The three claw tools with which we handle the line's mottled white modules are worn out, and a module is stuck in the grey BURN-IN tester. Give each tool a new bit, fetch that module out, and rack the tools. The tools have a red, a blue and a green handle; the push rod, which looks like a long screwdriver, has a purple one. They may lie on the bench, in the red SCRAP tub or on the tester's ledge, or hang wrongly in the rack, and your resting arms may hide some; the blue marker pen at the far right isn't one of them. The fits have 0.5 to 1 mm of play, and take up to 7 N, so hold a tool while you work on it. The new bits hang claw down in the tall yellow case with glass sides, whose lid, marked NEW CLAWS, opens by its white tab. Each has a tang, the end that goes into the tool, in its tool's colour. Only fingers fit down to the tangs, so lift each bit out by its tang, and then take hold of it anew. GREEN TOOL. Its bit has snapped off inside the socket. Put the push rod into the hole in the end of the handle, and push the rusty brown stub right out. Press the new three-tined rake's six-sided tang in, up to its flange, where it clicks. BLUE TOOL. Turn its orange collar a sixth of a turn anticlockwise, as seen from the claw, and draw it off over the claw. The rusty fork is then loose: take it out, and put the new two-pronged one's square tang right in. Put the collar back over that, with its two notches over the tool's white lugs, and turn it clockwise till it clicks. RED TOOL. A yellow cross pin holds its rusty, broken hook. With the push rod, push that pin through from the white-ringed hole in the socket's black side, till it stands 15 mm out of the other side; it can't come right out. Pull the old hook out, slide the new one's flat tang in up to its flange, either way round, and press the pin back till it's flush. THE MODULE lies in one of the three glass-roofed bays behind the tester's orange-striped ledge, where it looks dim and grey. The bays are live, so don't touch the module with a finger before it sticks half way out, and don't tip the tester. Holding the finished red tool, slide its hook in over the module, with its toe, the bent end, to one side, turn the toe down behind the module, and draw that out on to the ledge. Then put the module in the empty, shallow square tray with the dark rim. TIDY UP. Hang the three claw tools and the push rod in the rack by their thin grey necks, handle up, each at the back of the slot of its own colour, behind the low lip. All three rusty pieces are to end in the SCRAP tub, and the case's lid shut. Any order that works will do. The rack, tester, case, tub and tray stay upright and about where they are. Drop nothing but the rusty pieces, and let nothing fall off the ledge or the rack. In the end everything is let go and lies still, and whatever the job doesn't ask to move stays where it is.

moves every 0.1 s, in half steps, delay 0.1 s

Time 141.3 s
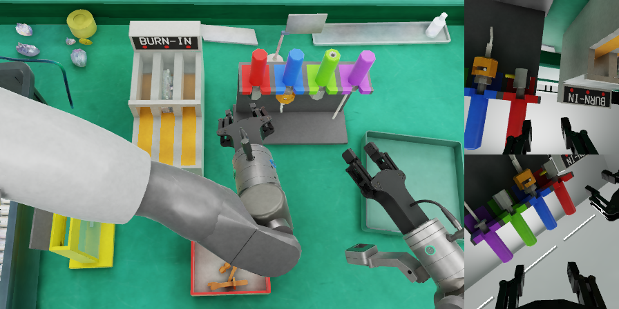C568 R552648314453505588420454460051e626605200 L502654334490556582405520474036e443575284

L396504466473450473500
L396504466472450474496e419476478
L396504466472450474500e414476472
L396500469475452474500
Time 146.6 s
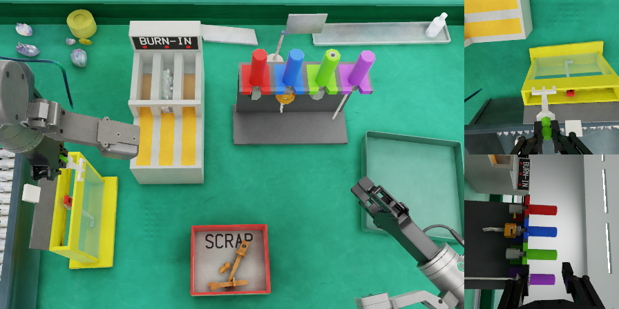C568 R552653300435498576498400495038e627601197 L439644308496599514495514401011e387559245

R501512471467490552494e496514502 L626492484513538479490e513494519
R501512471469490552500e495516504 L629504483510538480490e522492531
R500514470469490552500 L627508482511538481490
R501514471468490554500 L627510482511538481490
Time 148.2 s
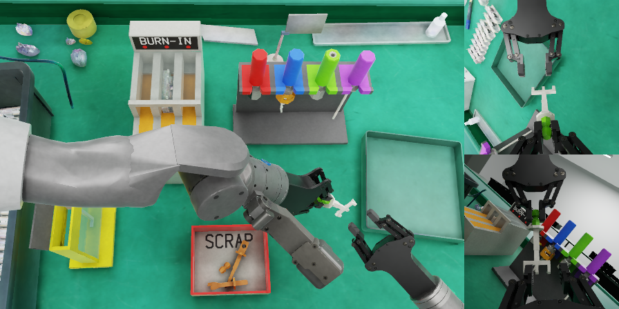C568 R552657288433480571564435542031e623610197 L539651294567574509436563455011e421570279

L523500499502506497490e520496507
L510496500
hold
L502496501
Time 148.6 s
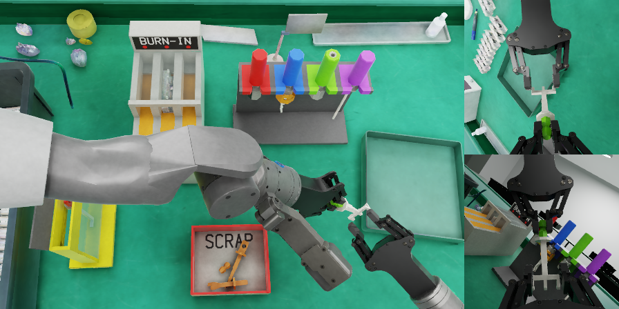C568 R552657288433480571564435542031e623610197 L543652293569572507436565458011e424570280

L503496502
L503496502
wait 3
R490494507498504499500
R481488513497506498500
R478486509
R484492508
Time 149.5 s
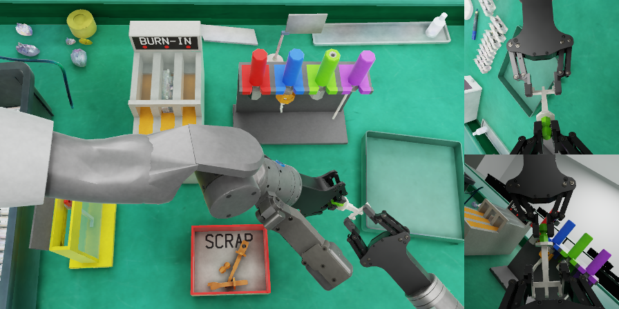C568 R550656289434481573564435541031e623610197 L543652294569572507436565459011e424570280

R487496511
R489494512
R490494510
R492494511500502500500
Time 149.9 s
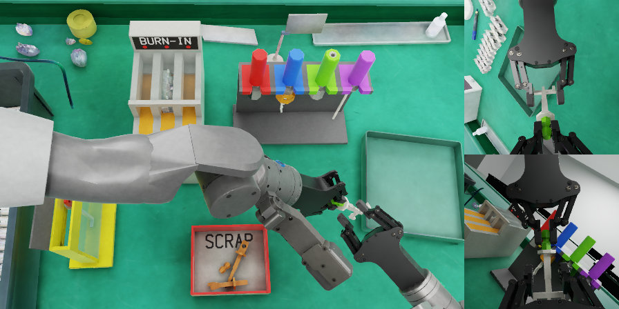C568 R547655291434482573564435541031e623611197 L543652294569572507436565459011e424570280

R492496511
R491496508
R494496505500500500469
R498498503500500500469
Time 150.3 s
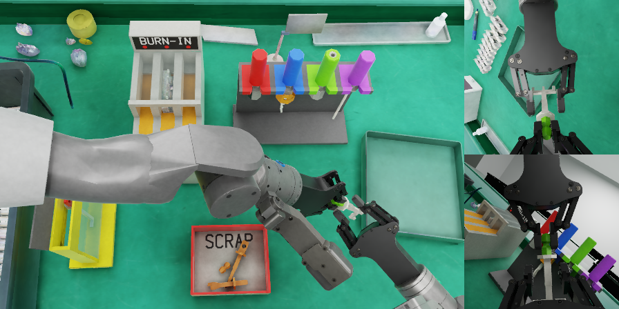C568 R546655293435482573564435541019e623612198 L543652294569572507436565459011e424570280

R500498500500500500482
R500500500500500500493
R500500500500500500493
R500500500500500500493
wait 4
L500500500500500500520
L500500500500500500520
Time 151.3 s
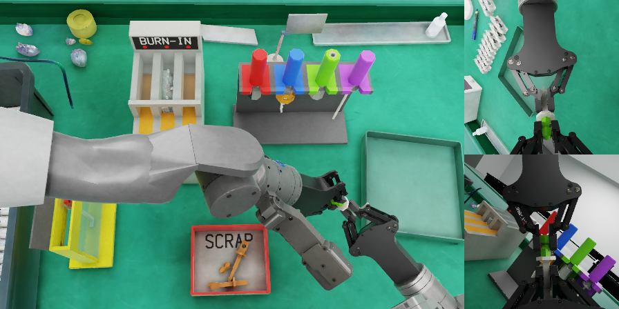C568 R546655293435482574564435541008e623612198 L543652294569572507436565459013e424570280

L498500499499500502516
hold
hold
hold
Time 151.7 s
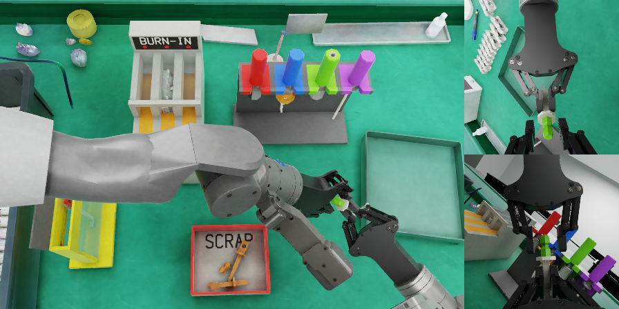C568 R546655293435482574564436541008e623612198 L543651294569572507436565458029e424569280

hold
L480480497
L458458496
L460462520517500507500
L472480541533502516500
L484498555545504526500
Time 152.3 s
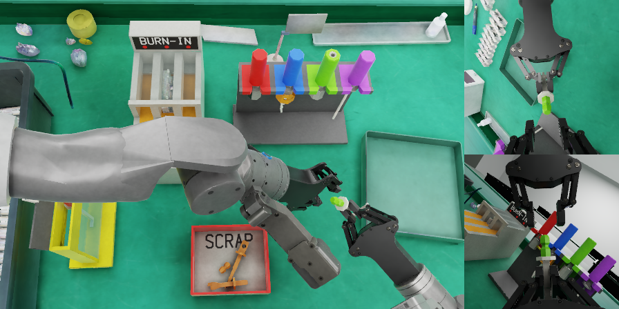C568 R546655293435482574564436541008e623612198 L536645298564575515432565466029e422563277

L489508566552504531500
L493510567552506533500
L492510571554504535500e590448502
L495510571555504533500
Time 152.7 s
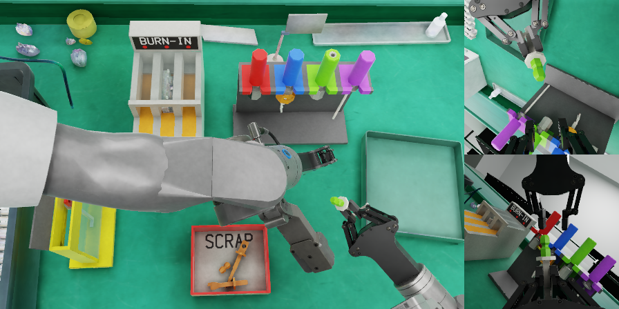C568 R546655293435482574564436541008e623612198 L535646312547576544417556492029e436554278

L495510571555506533500
L497512572552506533505
L498510573552504533505
L503508574555504533500e581542508
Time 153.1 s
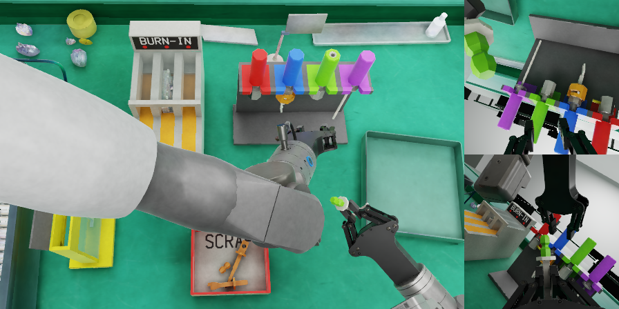C568 R546655293435482574564436541008e623612198 L535648325534565568408537511032e453551278

L508508573555504533500e535594530
L519520561543500526500
L533520554538500523500
L528518536522500514500
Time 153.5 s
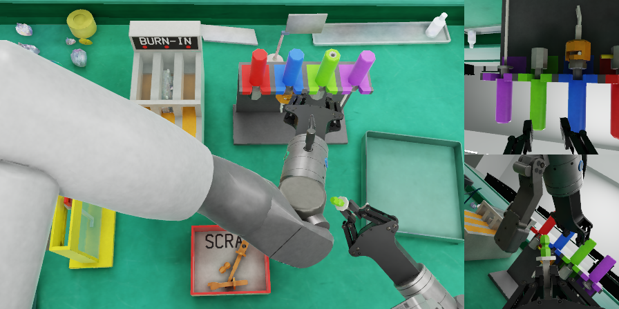C568 R546655293435482574564436541008e623612198 L538647341525540588403507524034e463565281

L517518520510498507500
L510506510505500504500e495540504
L503508500
L496506499
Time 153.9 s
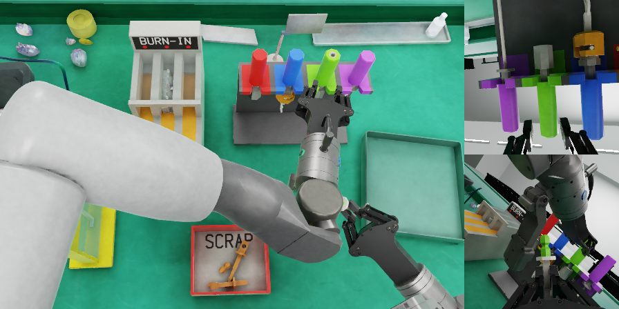C568 R546655293435482574564436541008e623612198 L542649345523534591403500525034e463578283

L497504500
L497502500
hold
hold
hold
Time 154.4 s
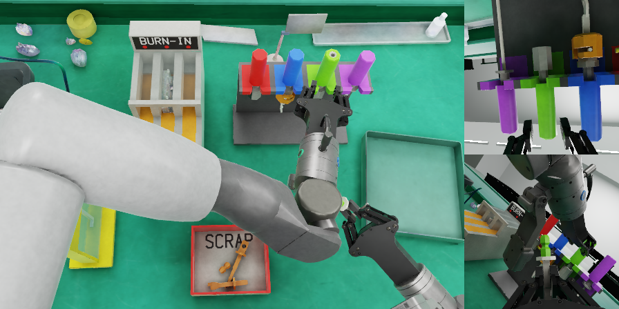C568 R546655293435482574564436541008e623612198 L542649345523534591403500524034e462579283

hold
L504510525500504500500
L508516543500508500500
L499514539
L499514532e482542501
L504514528e482548501
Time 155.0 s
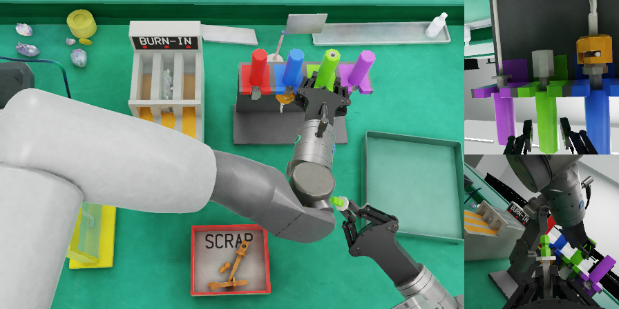C568 R546655293435482574564436541008e623612198 L543651351527534590404500528034e461582284

L501516526
L506510522
L505506516
L506504509e490528497
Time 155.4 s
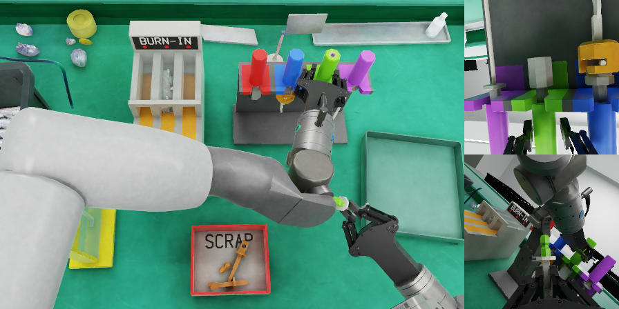C568 R546655293435482574564436541008e623612198 L543653356526534590404500528034e459589283

L506504509e487532498
L498508506497500498467
L500502503498500499467
L500500500500500500476
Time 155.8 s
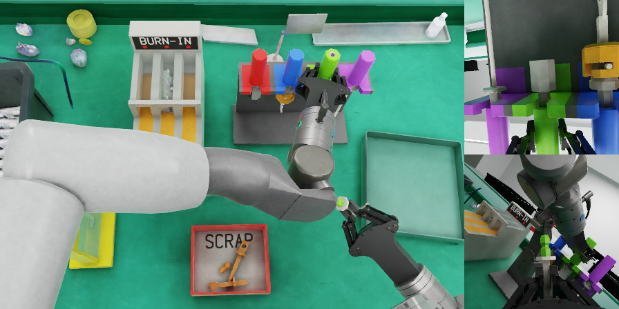C568 R546655293435482574564436541008e623612198 L544654358527535590404500528026e458593283

L500500500500500500475
L500500500500500500475
L500492500
L500482500
L502484501
L500492503e494506501
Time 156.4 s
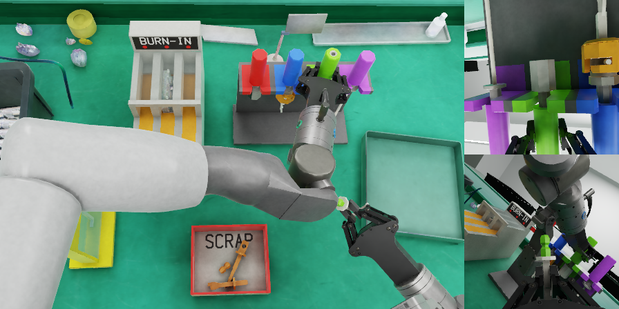C568 R546655293435482574564436541008e623612198 L544653357527535590404500528026e457592283

Le496508499
hold
hold
hold
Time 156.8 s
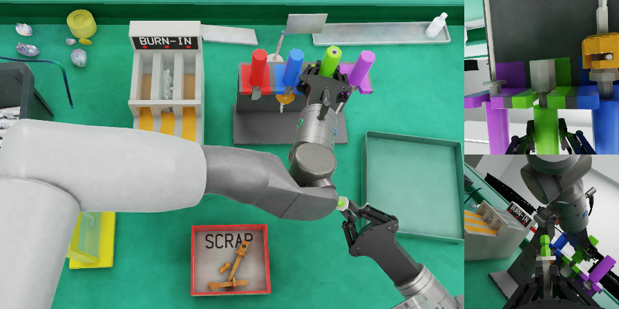C568 R546655293435482574564436541008e623612199 L544652358527535590404500528026e457592283

R507506528488496503493 L498500499
R514510555476492505493 L500500497
R519510579470488507493 L501500486
R521512593465484511493 L502500474e488516499
R518506573477488508493 L502500467e487518498
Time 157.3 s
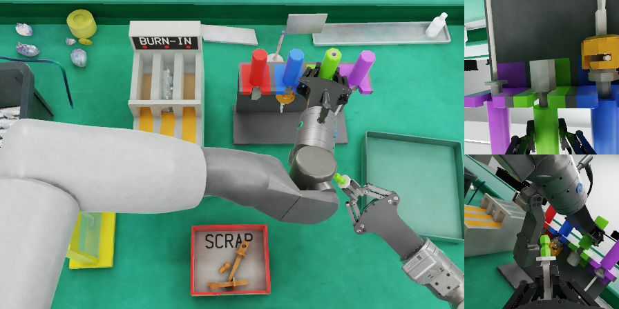C568 R549658305431493572565450558008e625610205 L544652356526534590404500528026e456593283

R512498548488494503493 L500506463
R503502520493496502493 L501504461
R501500506 L501502461
L500496450498504496490
